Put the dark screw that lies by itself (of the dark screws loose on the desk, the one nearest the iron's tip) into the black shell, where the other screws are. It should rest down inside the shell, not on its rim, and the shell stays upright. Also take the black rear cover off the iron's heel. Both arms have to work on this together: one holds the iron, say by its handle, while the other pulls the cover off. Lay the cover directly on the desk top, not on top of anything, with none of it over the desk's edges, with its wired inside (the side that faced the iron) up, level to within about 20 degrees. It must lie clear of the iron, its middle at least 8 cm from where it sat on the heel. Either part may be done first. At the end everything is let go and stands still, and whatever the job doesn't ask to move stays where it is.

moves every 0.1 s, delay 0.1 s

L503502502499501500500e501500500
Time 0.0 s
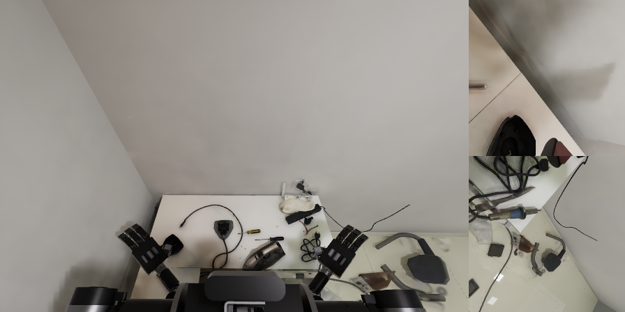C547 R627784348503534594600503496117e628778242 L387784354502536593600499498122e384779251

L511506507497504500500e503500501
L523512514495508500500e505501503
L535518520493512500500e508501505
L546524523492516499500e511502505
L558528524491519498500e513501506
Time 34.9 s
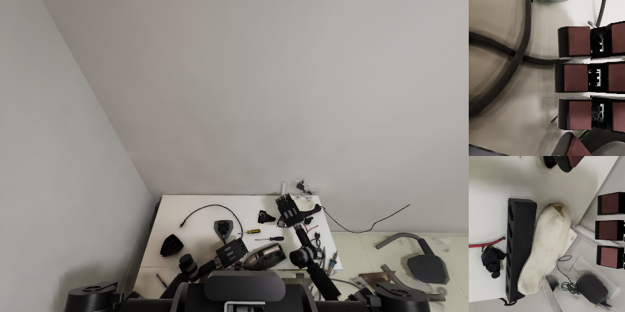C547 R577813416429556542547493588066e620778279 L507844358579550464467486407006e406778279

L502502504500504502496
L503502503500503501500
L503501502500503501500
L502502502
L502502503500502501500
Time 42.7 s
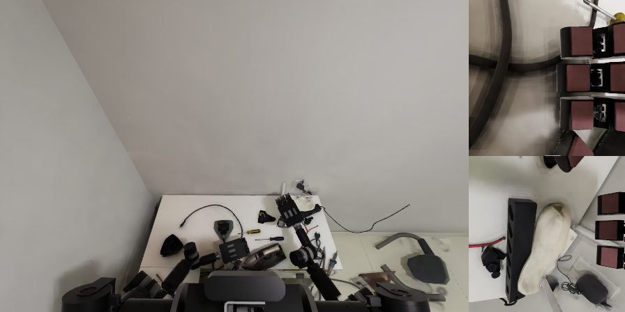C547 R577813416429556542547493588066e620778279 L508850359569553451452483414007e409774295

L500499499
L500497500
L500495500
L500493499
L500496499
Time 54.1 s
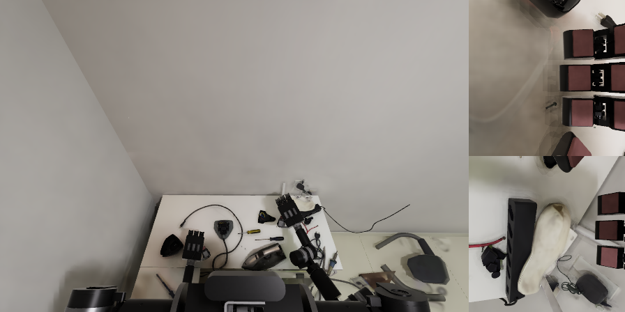C547 R577813416429556542547493588066e620778279 L443844380574550544557488419013e392781261

L498502503499506501495
L498502503499506501495
L498502503499505500507
L498502503499504500500
L499502502499504501500
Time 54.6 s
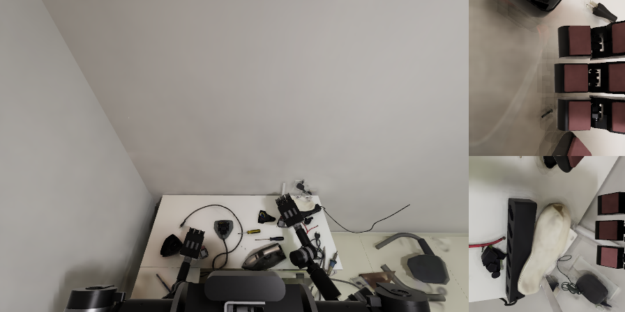C547 R577813416429556542547493588066e620778279 L443845381578551535548486413005e384781264

L499501502499503501500
L499501502499503500496
L499501502499503500500
L499501502499503501500
L499501502499504500500
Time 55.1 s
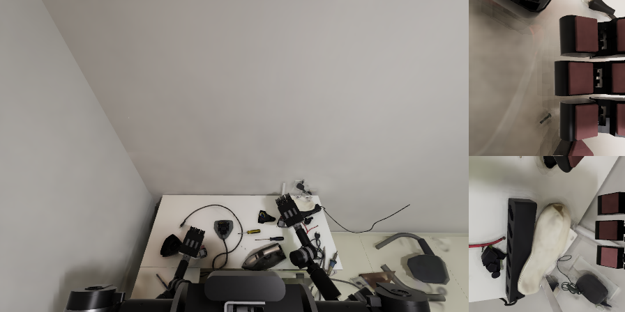C547 R577813416429556542547493588066e620778279 L443846382580553529543484411000e380780267

L499501502499504500500
L498502503500503501500
L499502502500503501500
L499501502499503501500
hold
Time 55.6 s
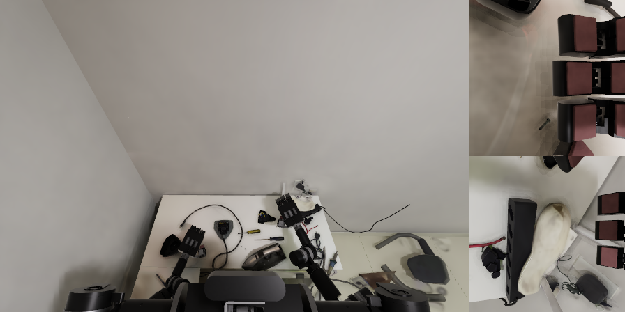C547 R577813416429556542547493588066e620778279 L442847383581554522536483408000e376780270

L500501501
L500502500500500500514
L500501500500500500508
hold
hold
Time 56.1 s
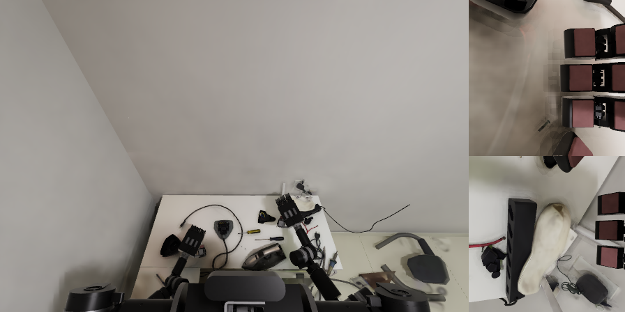C547 R577813416429556542547493588066e620778279 L443847383582553522536483408008e375779270

hold
hold
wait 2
L499501500500502500500
L499502500500503500500
L498502501500503500500
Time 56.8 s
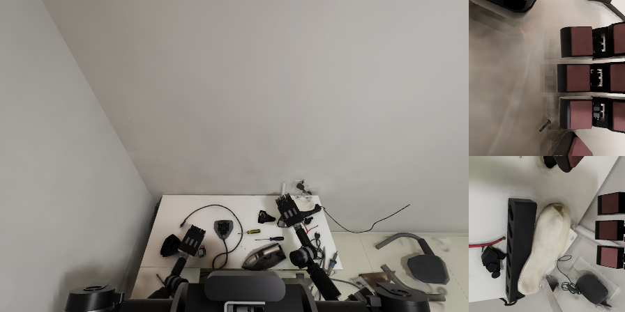C547 R577813416429556542547493588066e620778279 L442848383582553521534483408007e374779272

L498502501500503500500
L497502501500503500500
L498502500500504500500
L498502500500504500500e498499502
L499502500e503501498
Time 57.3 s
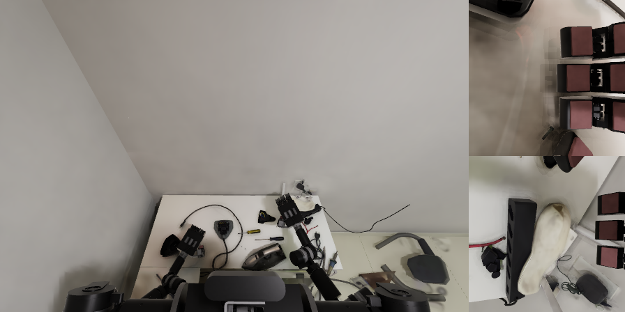C547 R577813416429556542547493588066e620778279 L442848383584553516529483406007e371778274

L499503500
L500502500
L500502500
hold
L500502499e505501497
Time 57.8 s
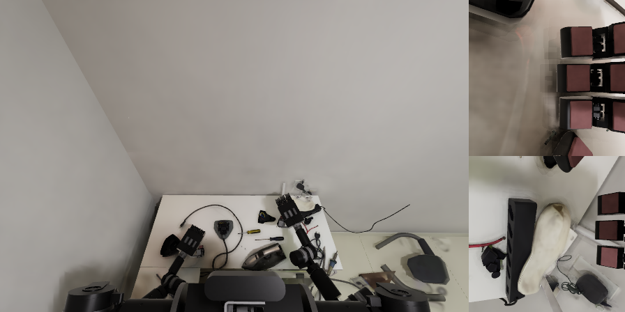C547 R577813416429556542547493588066e620778279 L441849384583553515529483406007e372779274

L500502499e507502496
L500502499
hold
hold
hold
